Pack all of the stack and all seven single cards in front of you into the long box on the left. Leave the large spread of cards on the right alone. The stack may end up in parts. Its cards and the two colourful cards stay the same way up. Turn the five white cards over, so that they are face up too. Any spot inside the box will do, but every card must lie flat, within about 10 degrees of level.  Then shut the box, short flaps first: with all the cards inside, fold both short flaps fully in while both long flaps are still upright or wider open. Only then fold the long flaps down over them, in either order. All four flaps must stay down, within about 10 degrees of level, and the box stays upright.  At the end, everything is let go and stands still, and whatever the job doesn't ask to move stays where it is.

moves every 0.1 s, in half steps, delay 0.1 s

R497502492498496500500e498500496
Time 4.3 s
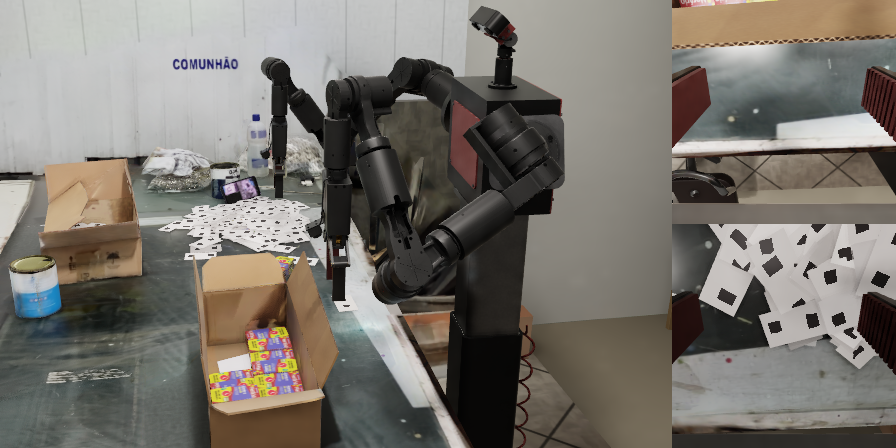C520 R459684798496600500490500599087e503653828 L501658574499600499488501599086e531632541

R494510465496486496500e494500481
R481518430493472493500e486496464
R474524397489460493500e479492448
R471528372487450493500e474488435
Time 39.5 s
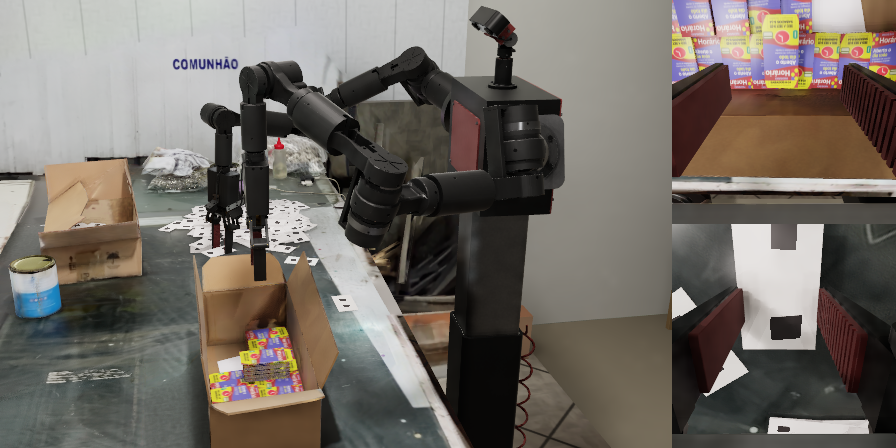C520 R424709754494600498422497563045e487631810 L464655591499600500482500598066e520593543

R597512496505432494490e512512543
R583512498505448494504e509508531
R552508501502470496500e506504519
R520504502500488498490e503502508
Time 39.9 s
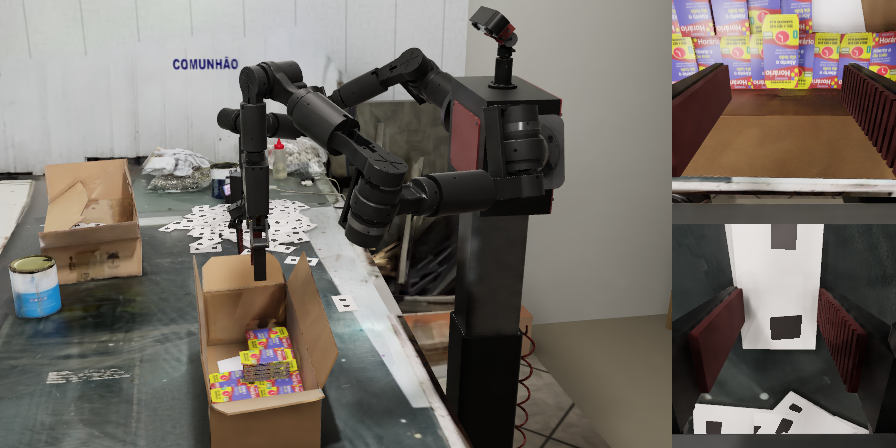C520 R443711752499600499403499523045e489633817 L464655591499600500482500598066e520593543

R504502502
R500500502500500500504
hold
R500500500500500500490
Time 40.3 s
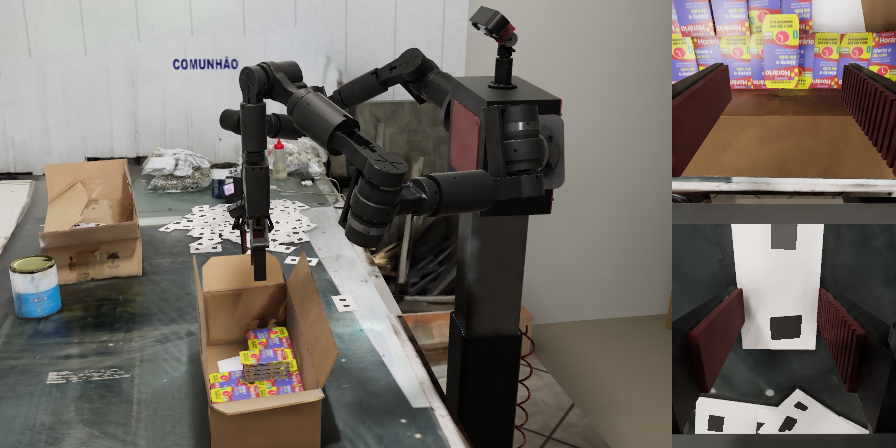C520 R444711753499600500402499520045e490633819 L464655591499600500482500598066e520593543

hold
R500514500500500500504e502506496
R500542500e508516497
R500548500500500500490e508518497
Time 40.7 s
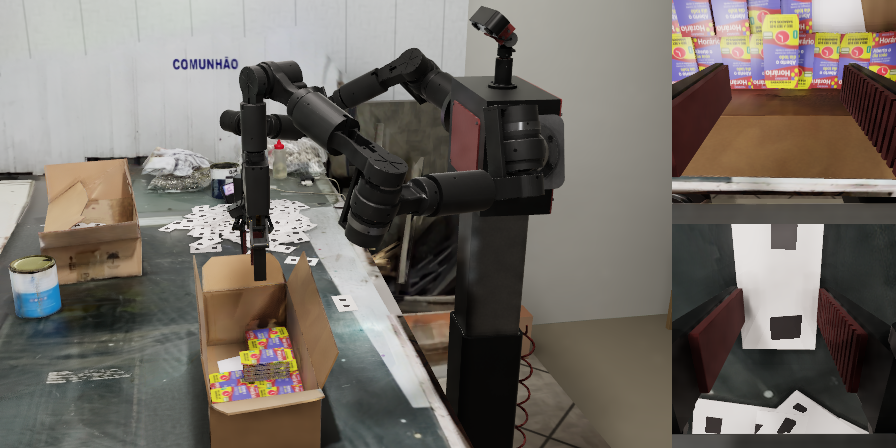C520 R444713753499600499402499520045e490634819 L464655591499600500482500598066e520593543

R504528500e504510496
R502506500500500500504
hold
R500500500500502500490
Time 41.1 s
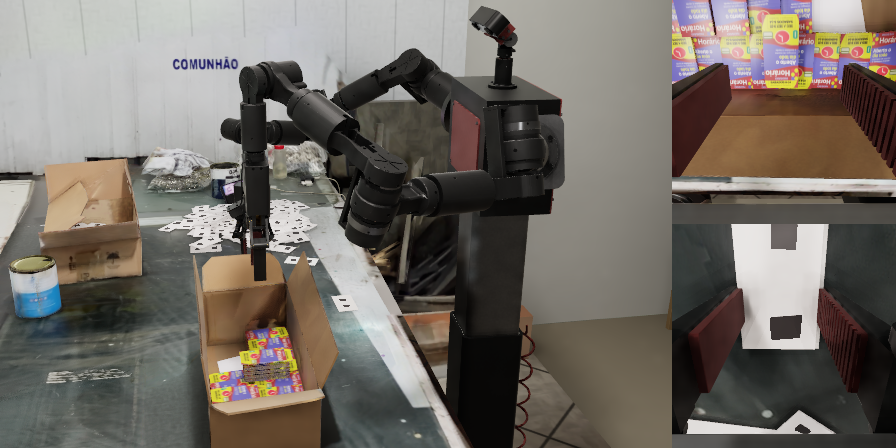C520 R444718753499600499402499520045e491636819 L464655591499600500482500598066e520593543

hold
R500502500500500500524
R500506500500500500524
R500506500500500500518
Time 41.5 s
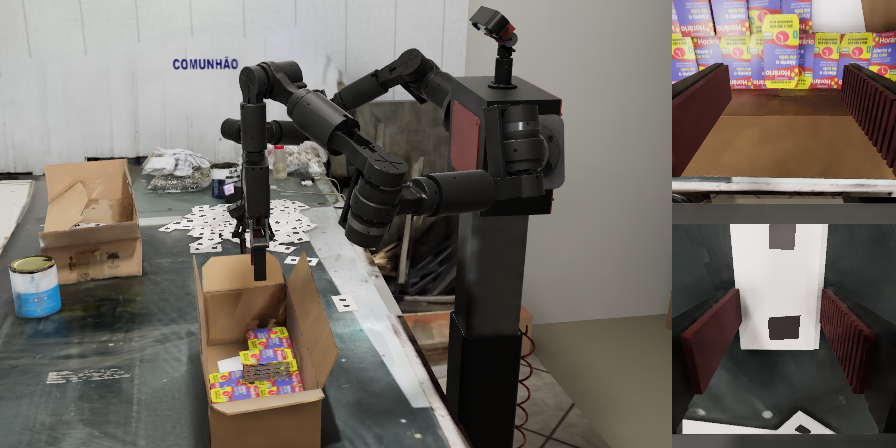C520 R444718753499600499402499520056e491636819 L464655591499600500482500598066e520593543

R500504500
R500504500
R500504500
hold
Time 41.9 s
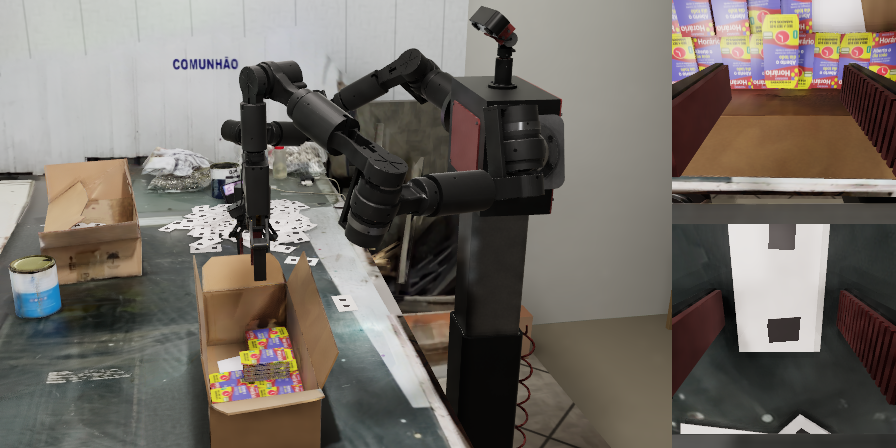C520 R444719753499600499402499520068e491636819 L464655591499600500482500598066e520593543

hold
hold
hold
R500496500500500500470
R500492500500500500470
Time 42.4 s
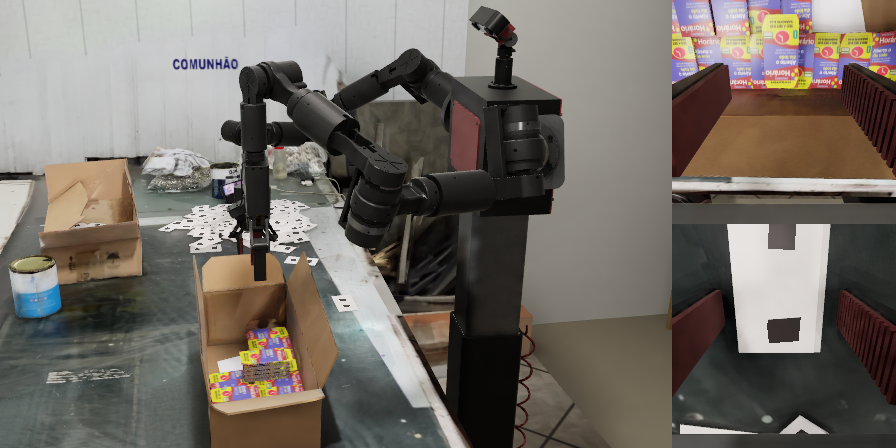C520 R444719753499600499402499520058e491636819 L464655591499600500482500598066e520593543

R500494500500500500480
R498498500502500500490
R498500500500500500490
R500500500500500500490
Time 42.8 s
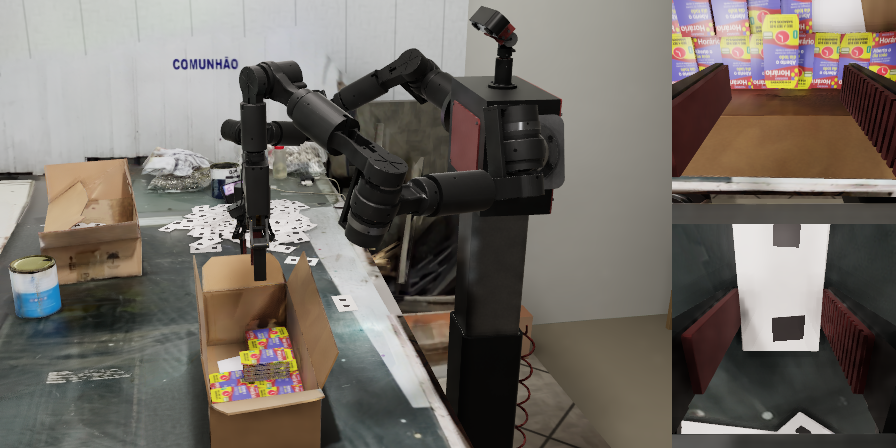C520 R444719753499600500402499520049e491636818 L464655591499600500482500598066e520593543

R500488500
R500476500
R500472500
R500472500
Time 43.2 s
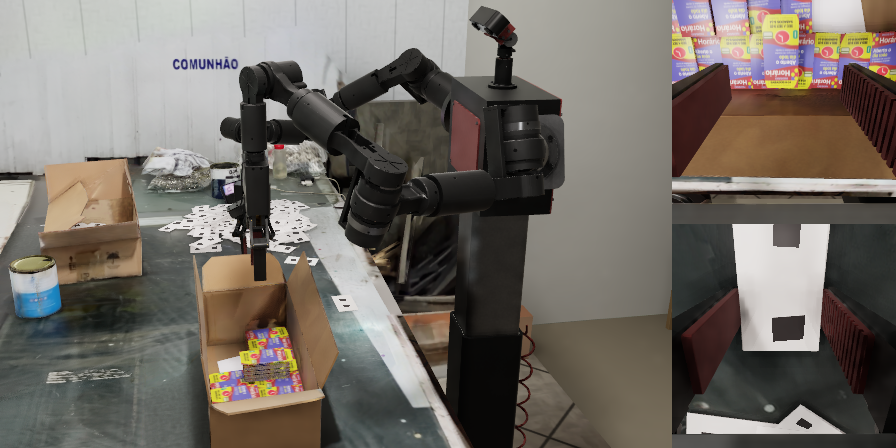C520 R445716753500600500402500520049e491635818 L464655591499600500482500598066e520593543

R498482500
R498494500
hold
hold
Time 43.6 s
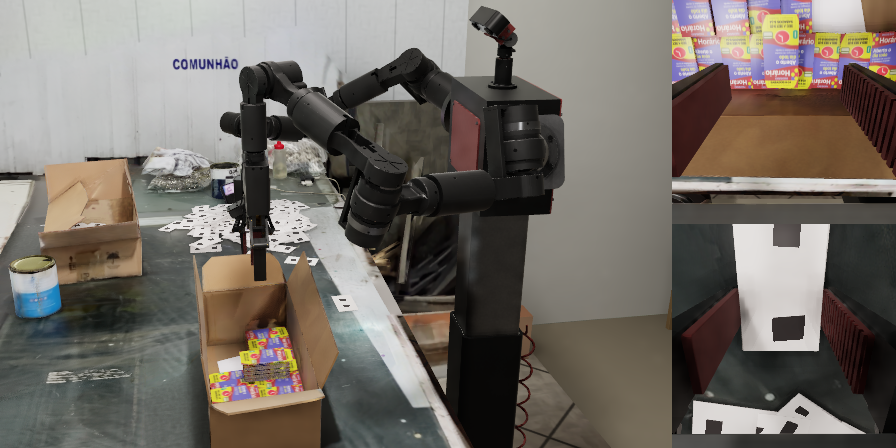C520 R444713753499600500402499520049e490634817 L464655591499600500482500598066e520593543

hold
R514502479500498498490e499504488
R556510421498490496490e499512454
R607512354497480494490e503518412
R656506311497470494490e509516376
R685494300498462498490e517510355
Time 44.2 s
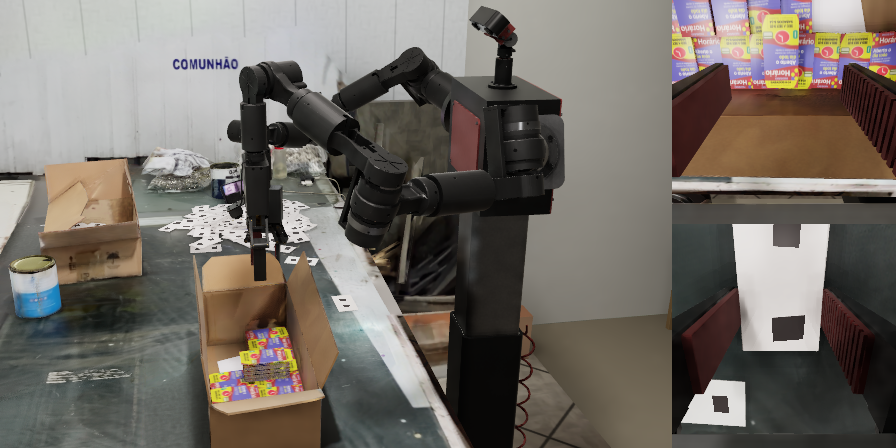C520 R460715733503600499401503512049e490636806 L464655591499600500482500598066e520593543

R696484315500458502490e525500350
R689476344499460506490e532490361
R652476391499466506490e533486393
R595484439499478506490e523490432
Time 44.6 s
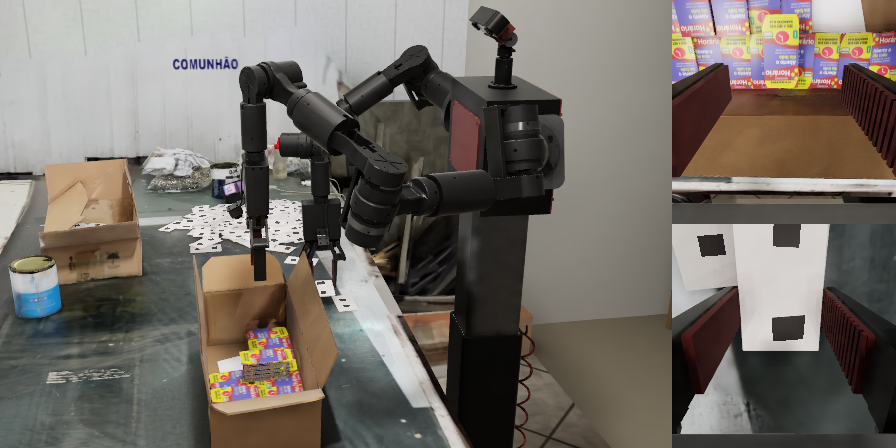C520 R498712698502600499401502485049e495636779 L464655591499600500482500598066e520593543

R539492476500492502490e511496471
R509498495
hold
hold
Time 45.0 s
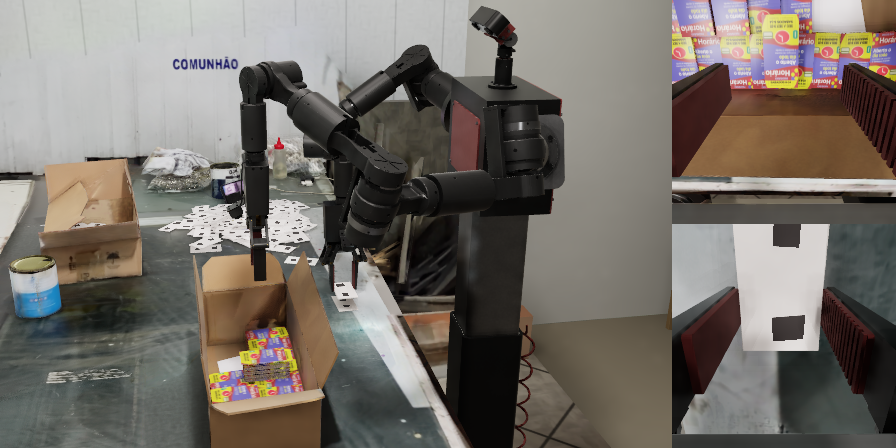C520 R507711693500600499402500479049e498635772 L464655591499600500482500598066e520593543

hold
R500516500e504506502
R500542500e508516505
R500548500e510518505
R502526500e506510503
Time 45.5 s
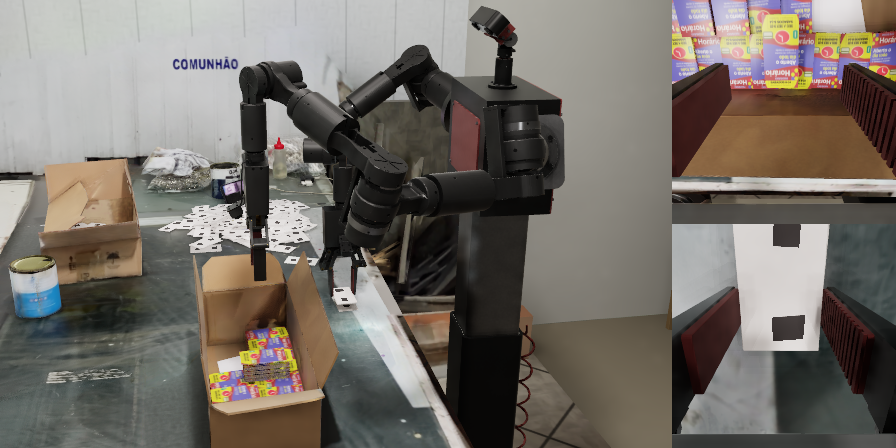C520 R506715693500600499402500479049e498637772 L464655591499600500482500598066e520593543

R502506500
hold
hold
hold
R500502500500500500520
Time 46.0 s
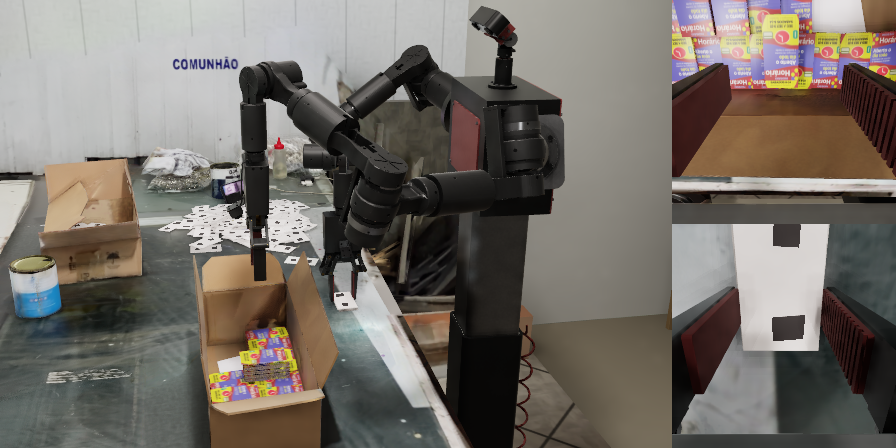C520 R506717693500600499402500479049e499638772 L464655591499600500482500598066e520593543

R500504500500500502520
R500504500500500500516
R500506500
R500506500
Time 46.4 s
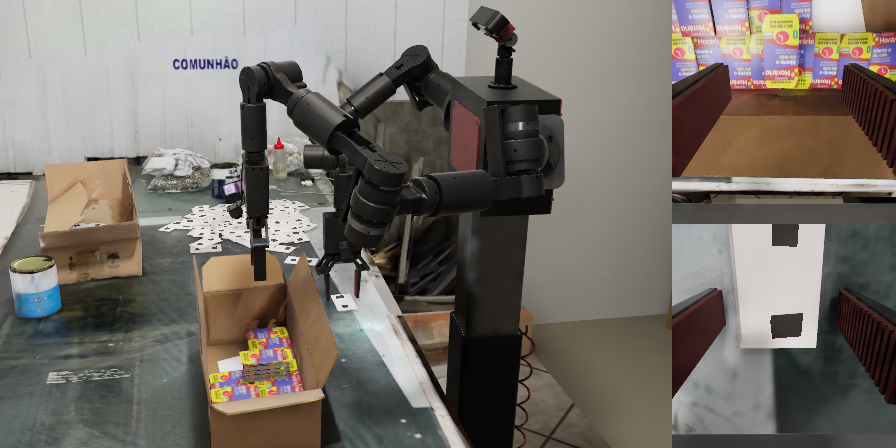C520 R506718693500600499402500479067e499638772 L464655591499600500482500598066e520593543

R500504502
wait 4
R500502500
R500504500
R500506500
R500506500
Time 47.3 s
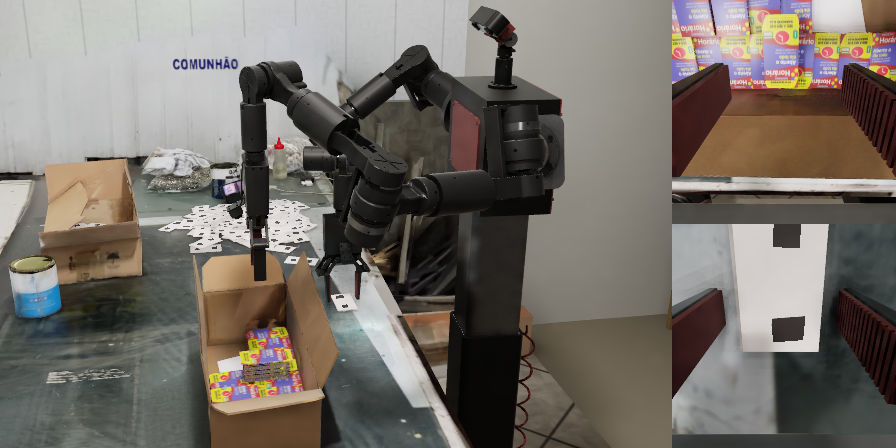C520 R506719693500600499402500479067e499638773 L464655591499600500482500598066e520593543

R500506500
hold
hold
hold
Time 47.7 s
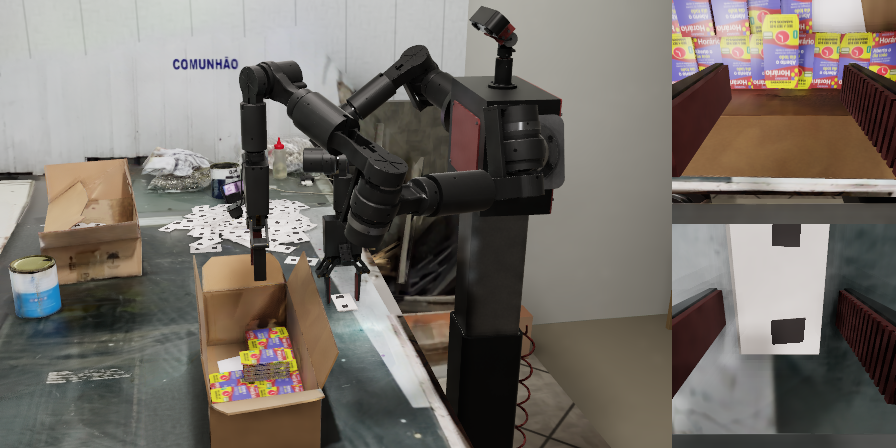C520 R506720693500600499402500479067e499639773 L464655591499600500482500598066e520593543

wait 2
R500500500500500500471
R500500500500500502471
R500500500500500500480
R500502502500498500490
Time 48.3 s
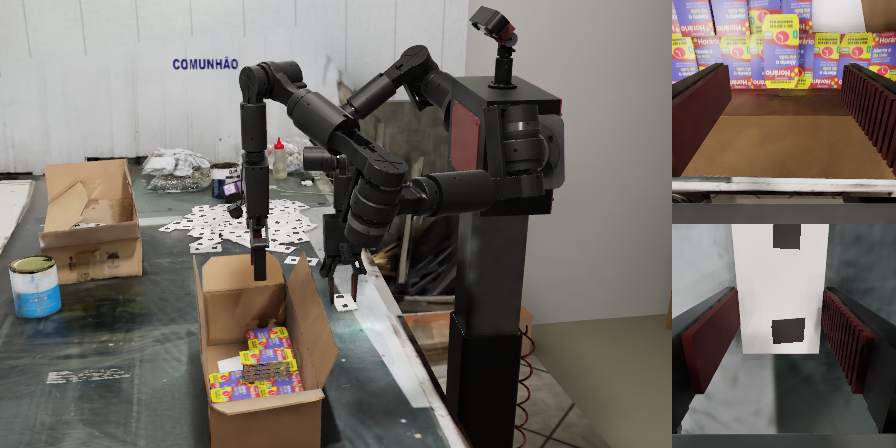C520 R506719693500600499402500479048e499638773 L464655591499600500482500598066e520593543

R500496500500500500490
R500500500500500500490
R500488502
R500476502
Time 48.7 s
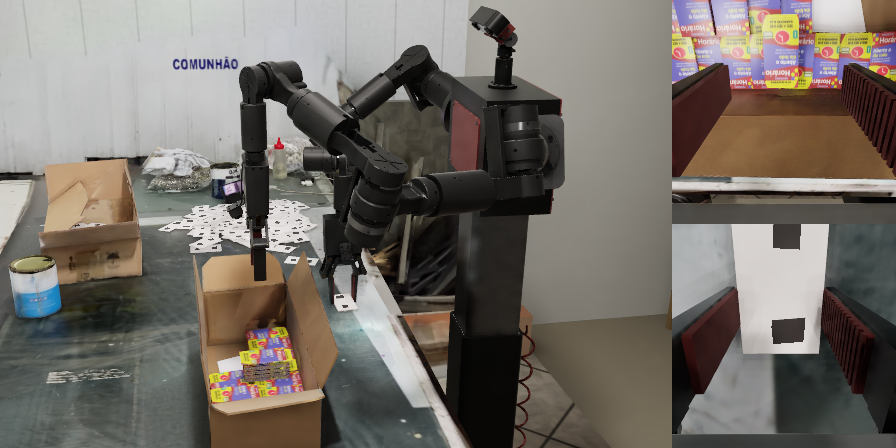C520 R506719693500600499402500478048e499638772 L464655591499600500482500598066e520593543

R500472500
R498470498
R498482500
R498496500
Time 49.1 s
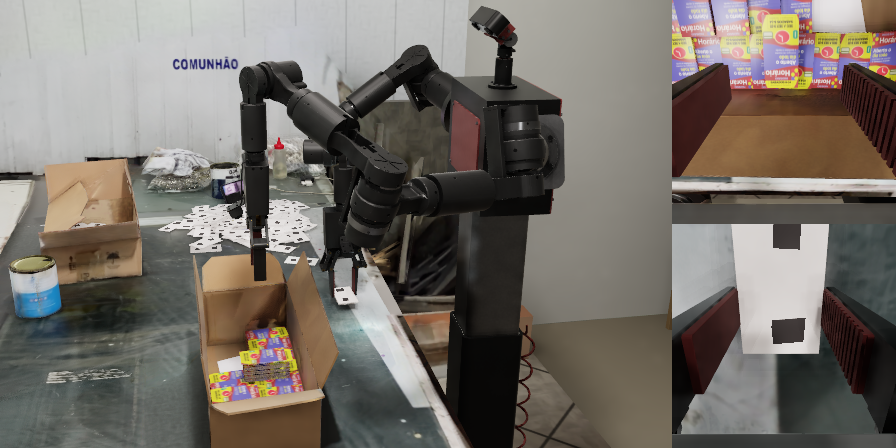C520 R506714693500600499402500478048e498637772 L464655591499600500482500598066e520593543

hold
hold
R494496495500506502490e502502496
R478488478496520504490e507506491
R454478459489538505490e514512485
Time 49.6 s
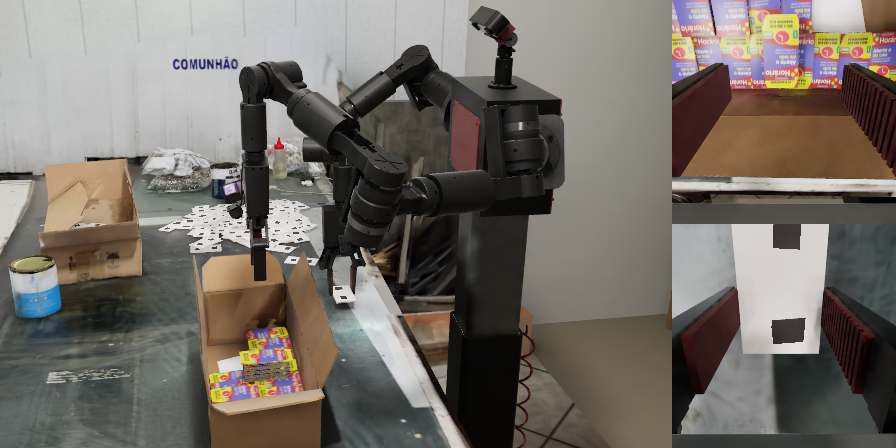C520 R504712691499600498401498485048e499637771 L464655591499600500482500598066e520593543

R435468447485554507490e522518478
R417462449485570505490e527522473
R407464462486582501490e531522469
R402470480486592499490e536524467
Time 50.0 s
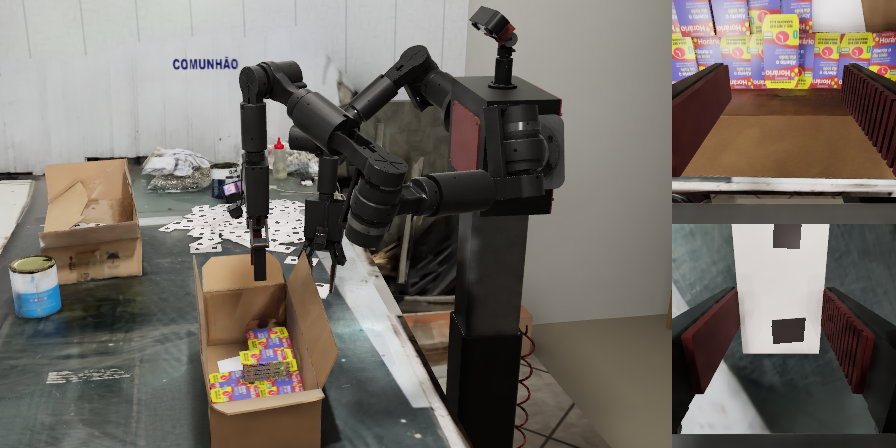C520 R489706682493599490404496528048e503640767 L464655591499600500482500598066e520593543

R403482504488598495490e537524468
R412498531493598489490e535522469
R426514553499596486490e533518471
R447528565504590484490e531514473
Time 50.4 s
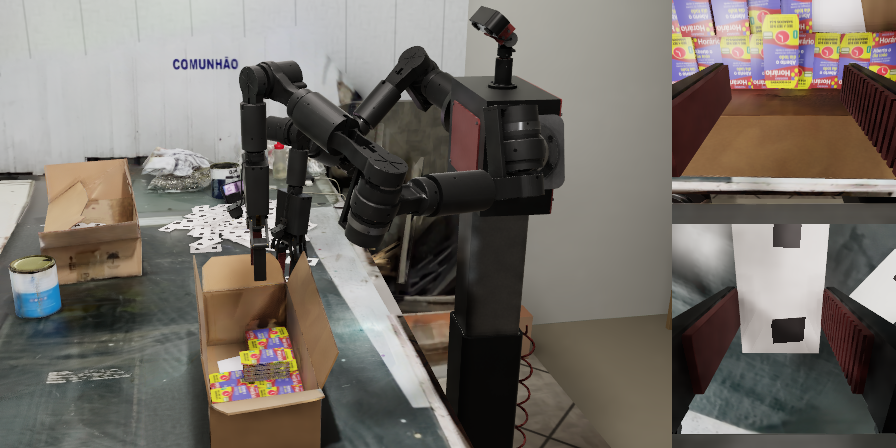C520 R469703686490599490448503585048e510645761 L464655591499600500482500598066e520593543

R467536569506580484490e528514479
R483536565505566486490e524512484
R495530552507548489490e517508488
R501520532505526492490e511504491
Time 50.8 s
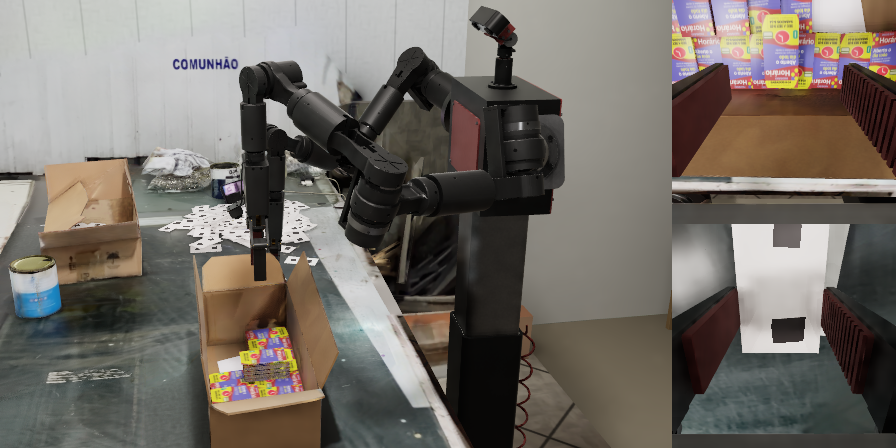C520 R462710700497600498502502600048e515647756 L464655591499600500482500598066e520593543

R503508510500508496490e504502496
R502504502
hold
hold
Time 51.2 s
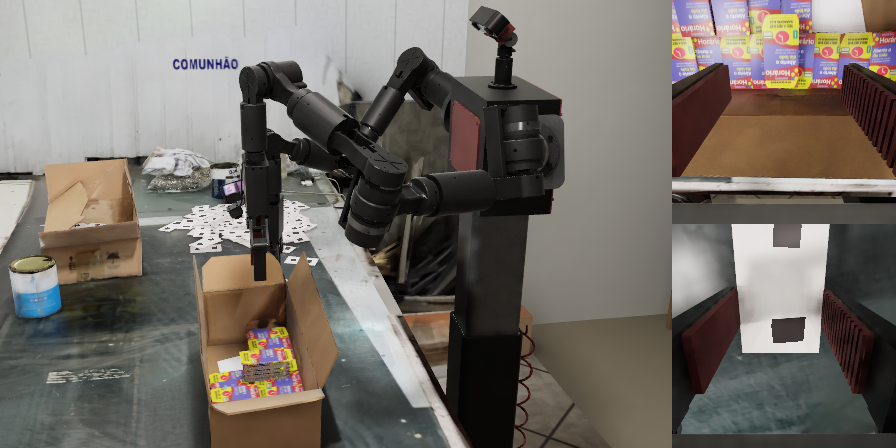C520 R462712702500600500509500600048e517648756 L464655591499600500482500598066e520593543

hold
R500514500e504504500
R500540500e508512505
R500546500e510514505
R502526502e506508503
R502508500
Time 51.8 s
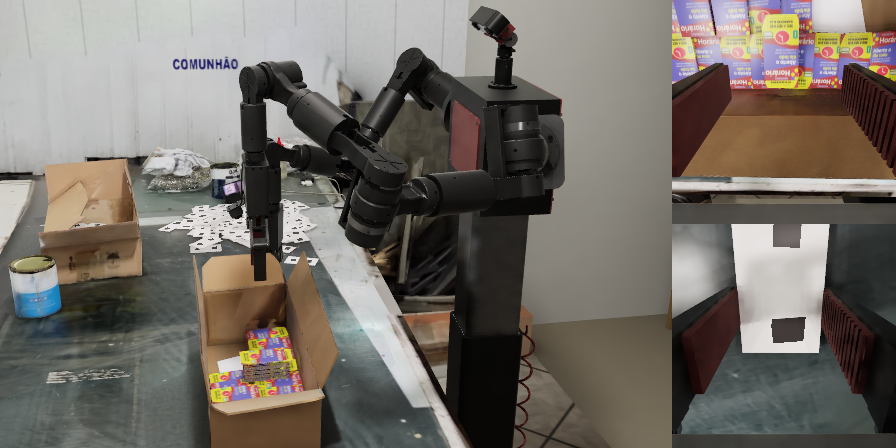C520 R462718702499600499510501600048e518649756 L464655591499600500482500598066e520593543

hold
hold
hold
R500502500500500500520
R500504500502500500520
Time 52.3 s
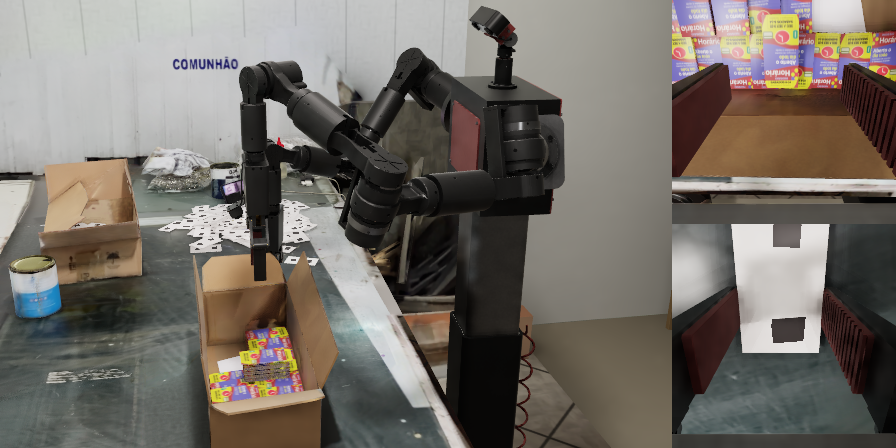C520 R462718702499600499510501600050e518650756 L464655591499600500482500598066e520593543

R500504500500500500516
R500506500e482502522
R500504500e477500526
R497504506
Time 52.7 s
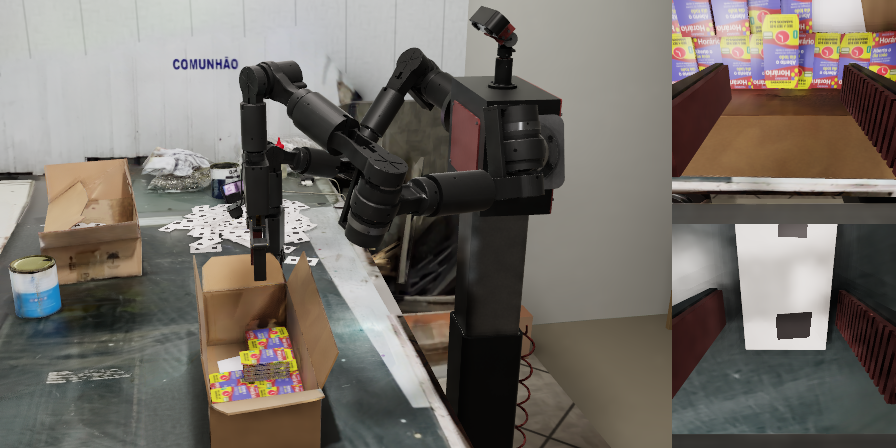C520 R463720702500600499510501600067e517650758 L464655591499600500482500598066e520593543

hold
hold
hold
hold
R498500500502500500471
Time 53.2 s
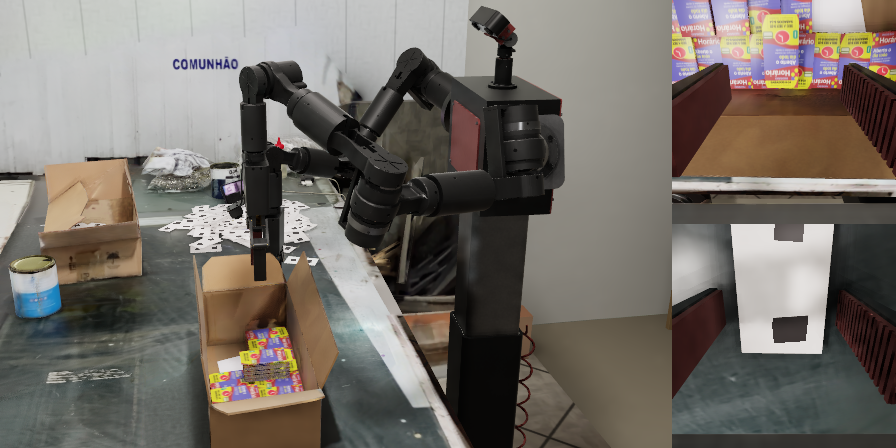C520 R463720702500600499509501600067e515650759 L464655591499600500482500598066e520593543

R500500500500500500471
R500500500500500500480
R500500500500500500490
R504500496500500500490
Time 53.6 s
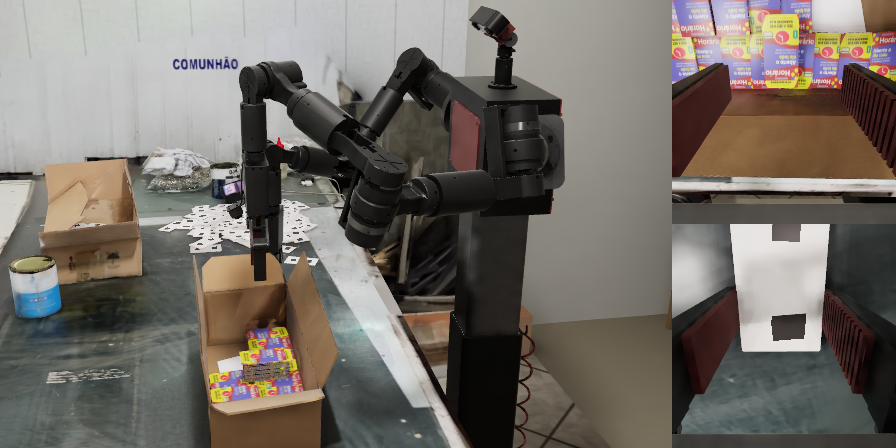C520 R462719703499600499510501600048e515650759 L464655591499600500482500598066e520593543

R500500500500500500490
R500488500
R502476498
R502474498
R498478498e481490510
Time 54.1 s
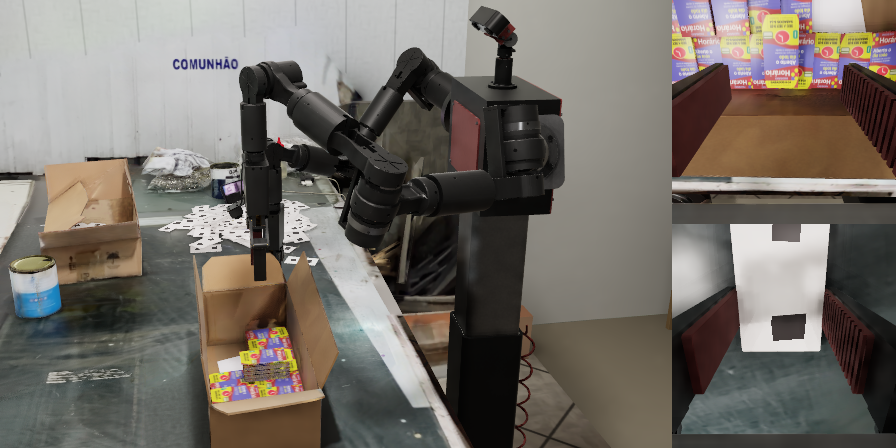C520 R463717703500600500509500600048e515649759 L464655591499600500482500598066e520593543

R500490500e483492512
R498498502
hold
hold
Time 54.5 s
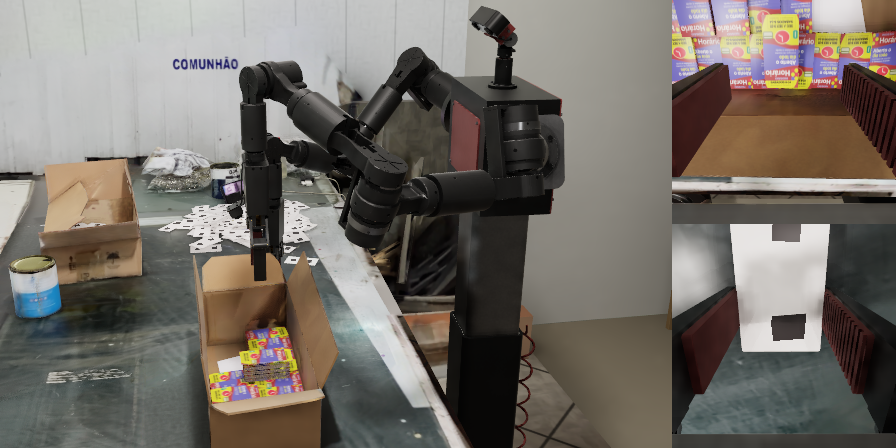C520 R463714702500600499509501600048e512648761 L464655591499600500482500598066e520593543

R497498506500502500490e497504508
R489498525496508500490e491514529
R483496549492514501490e486528557
R481494572492518501490e481536583
R486496595494516501490e481538605
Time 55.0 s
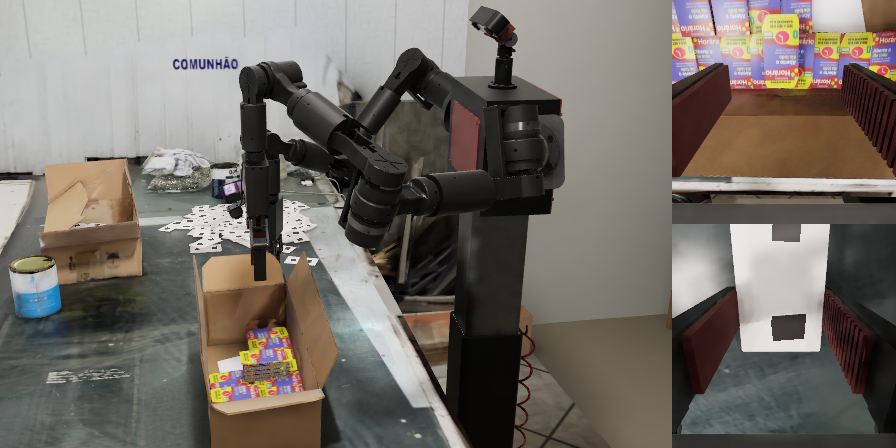C520 R460713710499600494519506598048e510653772 L464655591499600500482500598066e520593543

R501494611496514504490e483538625
R522494619498510504490e492534634
R545496627e498526639
R562498623506498499490e505514631
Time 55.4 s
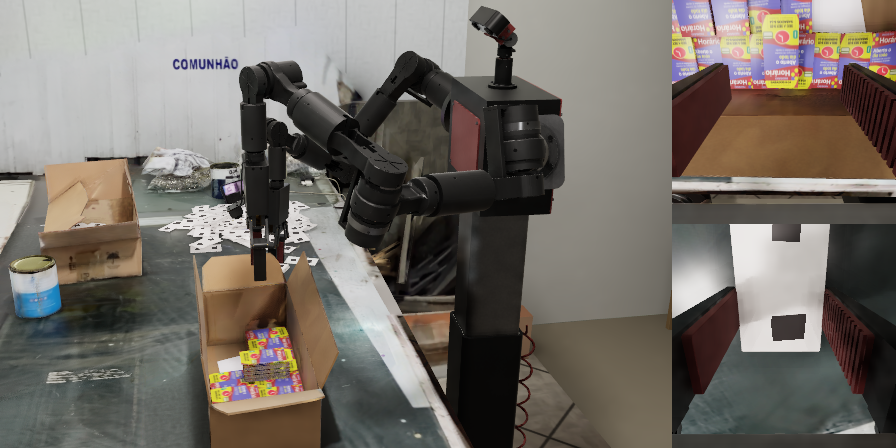C520 R463712730497600492526509596048e508658793 L464655591499600500482500598066e520593543

R573502616510494499490e506504617
R574504602510492499490e510498602
R562504581510492497490e508496575
R539502552506496497490e505496545
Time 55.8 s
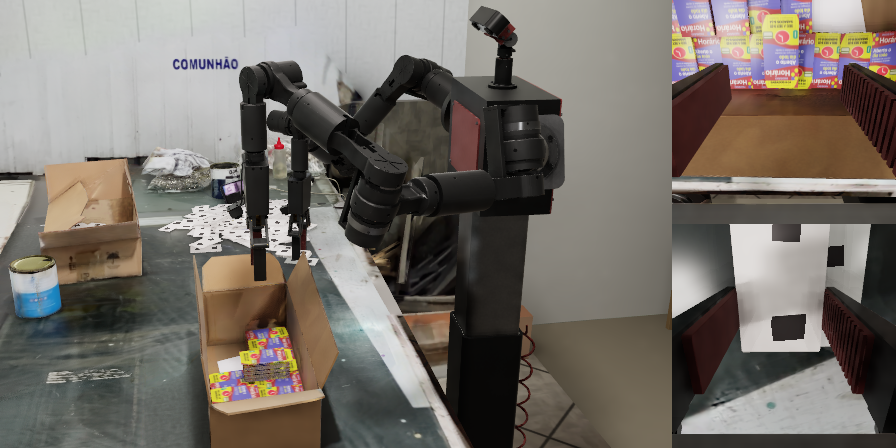C520 R478712752499600497523503597048e509660816 L464655591499600500482500598066e520593543

R516500522e502498518
R504500504
hold
hold
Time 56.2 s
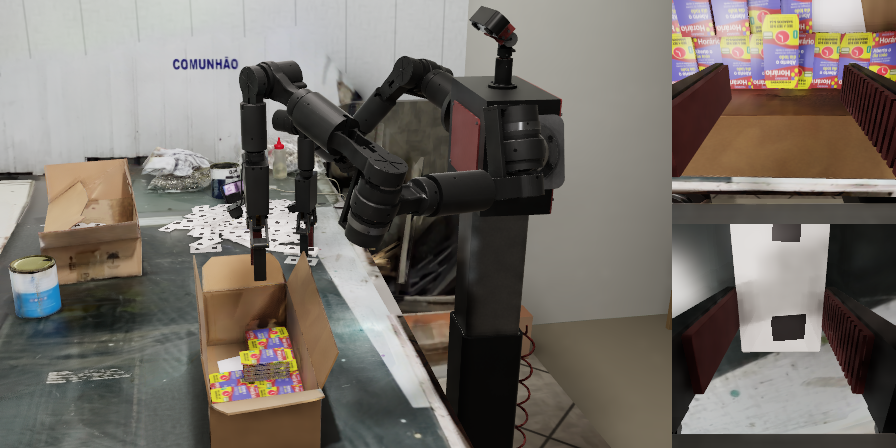C520 R481712757500600499522501598048e510660821 L464655591499600500482500598066e520593543

hold
R498514500e506504503
R498542500e517510510
R502548500e519512510
R504526502e512506505
R502506500
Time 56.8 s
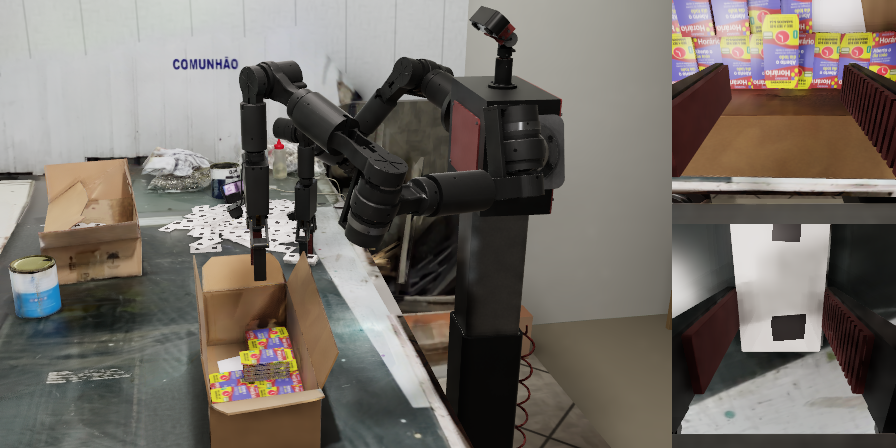C520 R481718757499600499522501598048e512661822 L464655591499600500482500598066e520593543

hold
hold
hold
R500502500500500500520
R500504500500500500520
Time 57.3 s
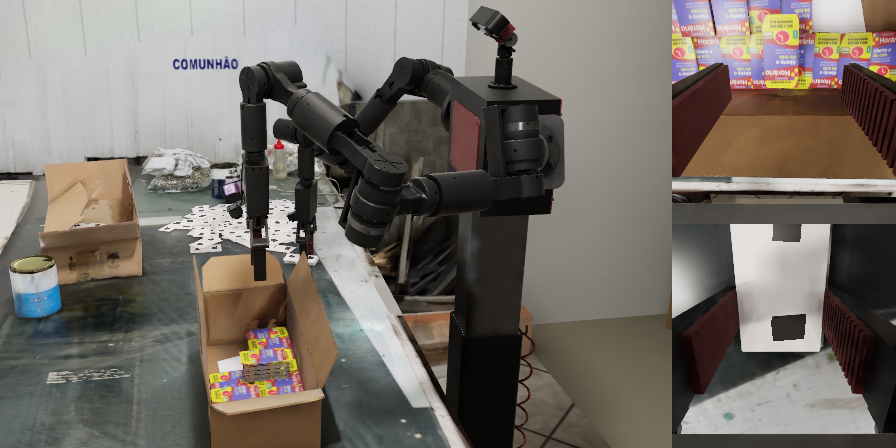C520 R481718757499600499522501598050e513661822 L464655591499600500482500598066e520593543

R500506502502500500516
R500506500
R500506498
Re495492512
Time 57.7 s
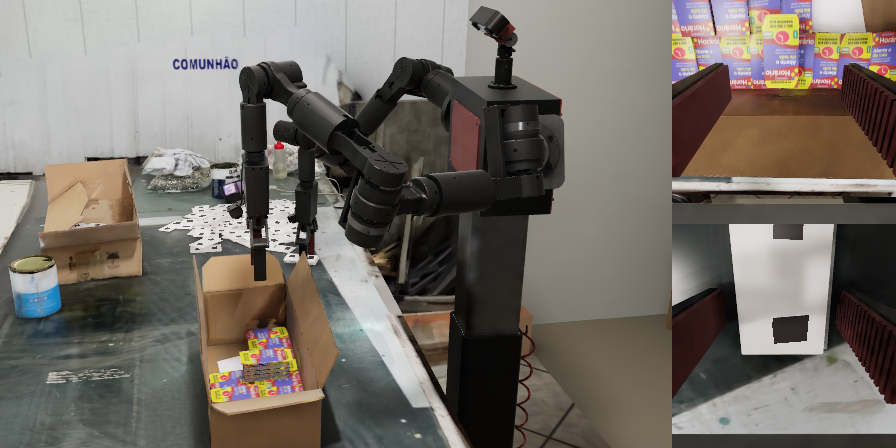C520 R481720757499600500522500598067e513661822 L464655591499600500482500598066e520593543

Re493490513
hold
hold
hold
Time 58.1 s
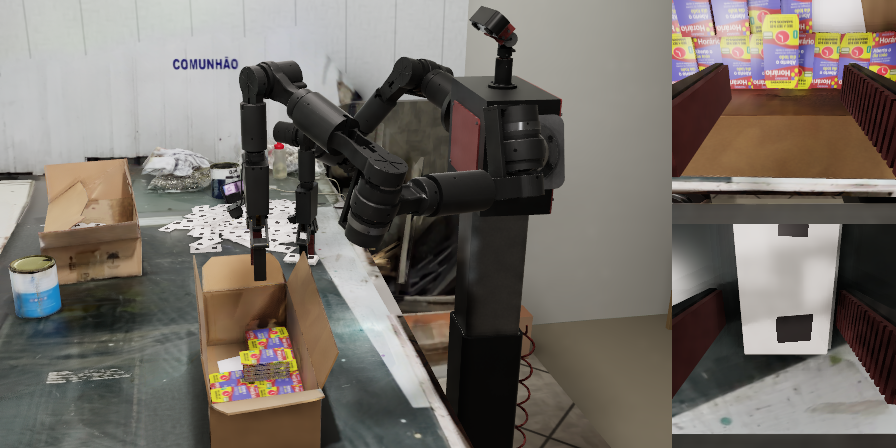C520 R481720757499600500522500598067e512660823 L464655591499600500482500598066e520593543

hold
R500500500498500500471
R500498500498500500471
R500498500500500500479
R502500502500500500490
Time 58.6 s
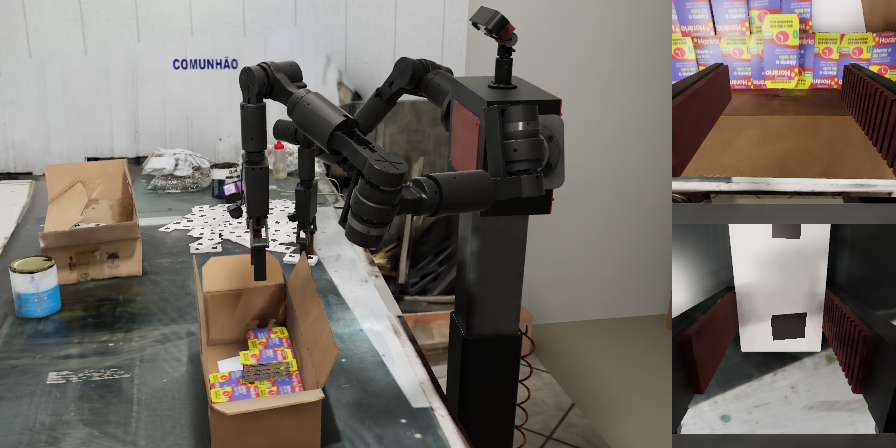C520 R481719757499600500521500598049e512660824 L464655591499600500482500598066e520593543

R500498500500500500490
R500500500500500500490
R500488500
R500476500
R500472500
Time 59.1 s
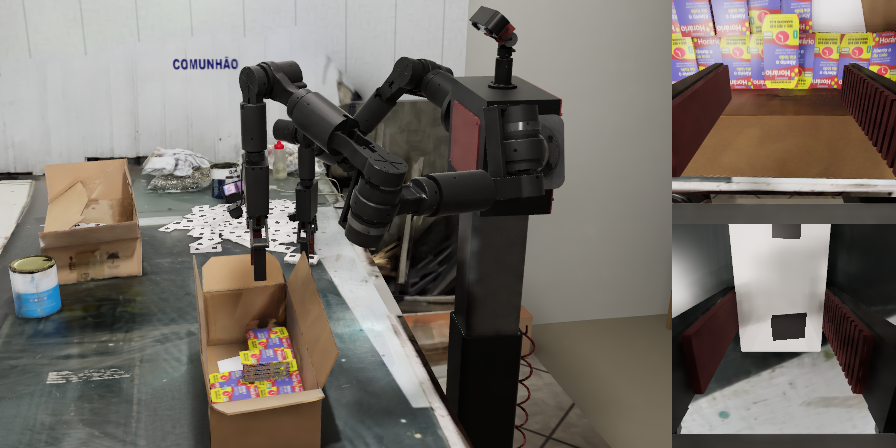C520 R482718757500600500522500598049e511660824 L464655591499600500482500598066e520593543

R498472500e481482504
R498484500e485486507
R498496500
hold
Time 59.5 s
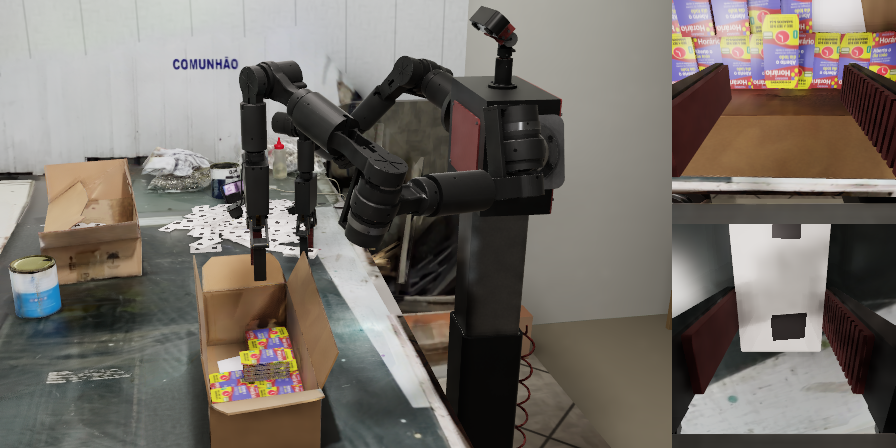C520 R481713757500600500522500598049e509657823 L464655591499600500482500598066e520593543

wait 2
R503500494498498500490e500502498
R506498477492496495490e503504492
R511498453485492488490e504510482
R515494429476486481490e507514473
R517486409466484478490e510518465
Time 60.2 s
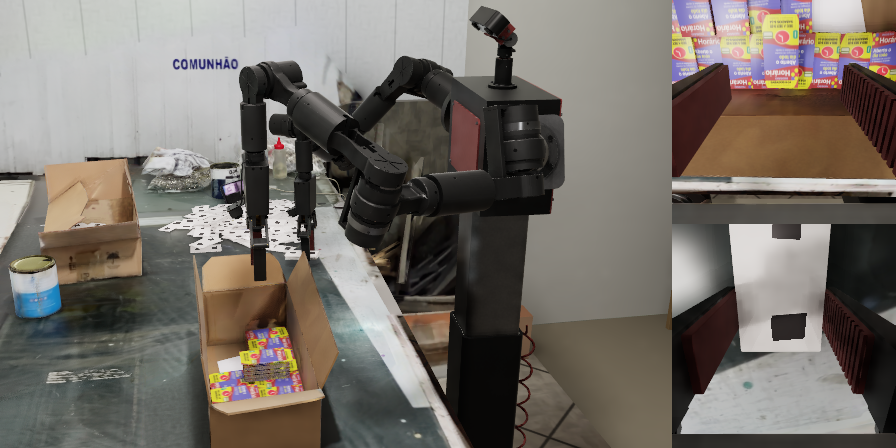C520 R483713751505600492516507598049e509659821 L464655591499600500482500598066e520593543

R517476389458484476490e512520457
R517462377450482477490e513522451
R512446366442482478490e517522448
R504426362434486479490e520522444
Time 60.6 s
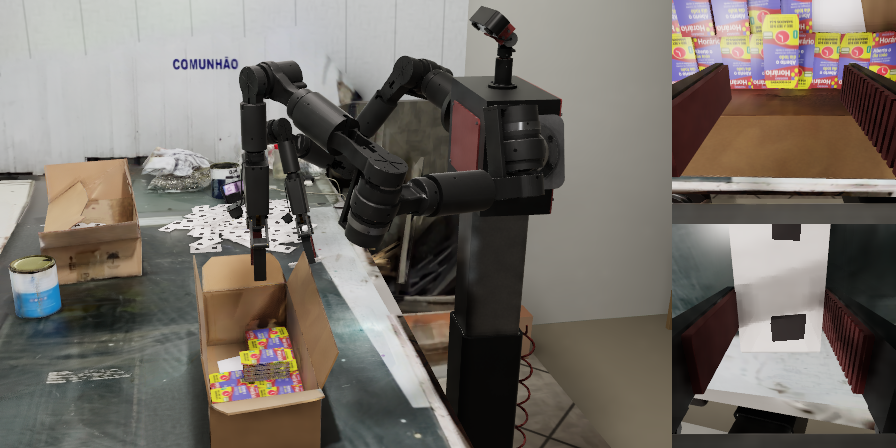C520 R486707727524590463505537593049e512663812 L464655591499600500482500598066e520593543

R492410366428490481490e522520440
R477394373423496484490e522518438
R461382385421502488490e524516438
R445378406420508492490e524512438
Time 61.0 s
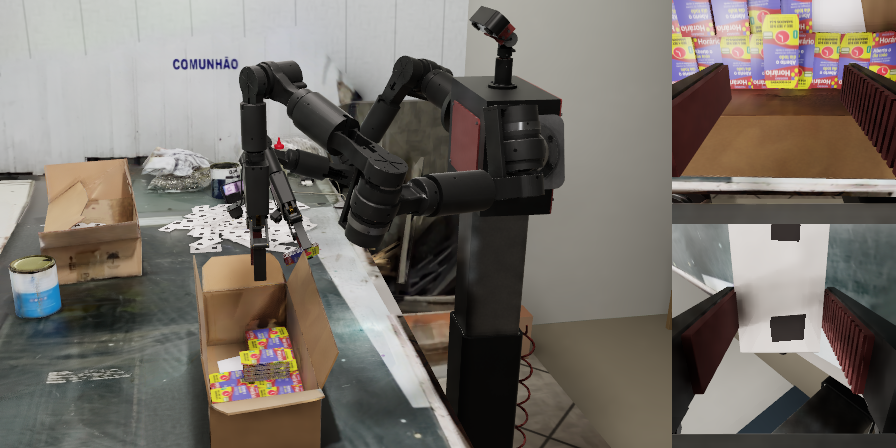C520 R483687699537555425504580560049e516667800 L464655591499600500482500598066e520593543

R431382429424516492490e526510438
R419390449428524493490e528508441
R414404471434528495490e528506447
R413422489442530494490e525504452
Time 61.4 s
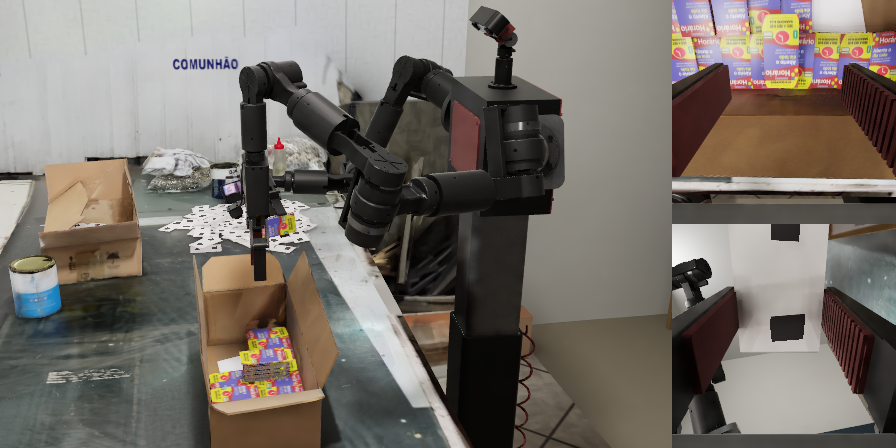C520 R468663686527506404509599508049e521669788 L464655591499600500482500598066e520593543

R413440503450532493490e520500458
R425460510460530494490e520500464
R438474514470526495490e515498469
R454486513478518496490e510498479
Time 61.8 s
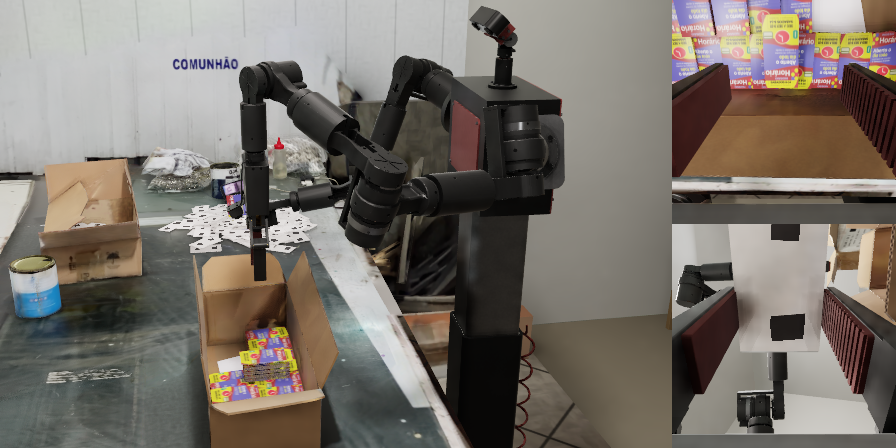C520 R451651686505472404509596473049e525669779 L464655591499600500482500598066e520593543

R473494509486510497490e503498488
R490498503496504498490e503500494
hold
hold
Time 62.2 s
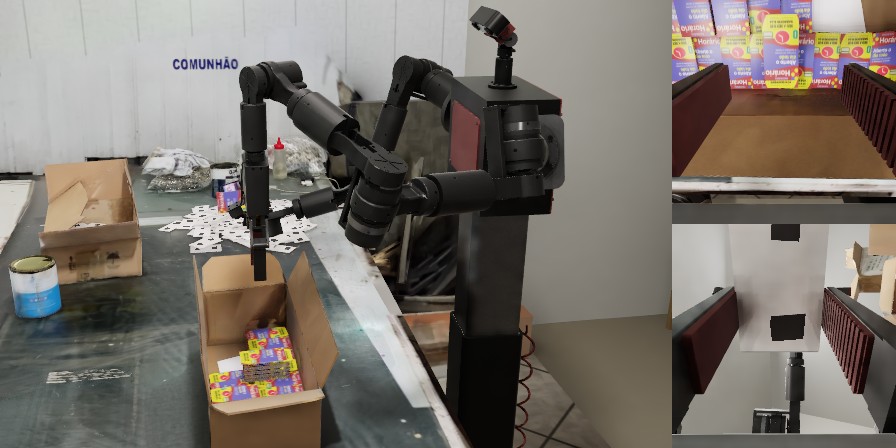C520 R446650688498465406509593465049e526669777 L464655591499600500482500598066e520593543

hold
hold
L493502525508504499500e493506507
L476508596528514499500e479524524
L459510683554522500500e467548545
